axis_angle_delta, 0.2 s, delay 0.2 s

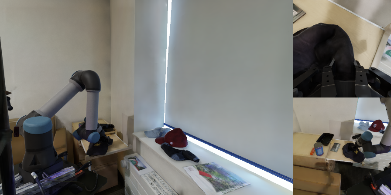R 522 24 10, 51 -13 -85, -3 -99 14, 30. Camera -388 -806 554, 89 44 -12, 45 -89 2

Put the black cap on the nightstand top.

position: 0.0 0.0 4.3; gripper: 0.0
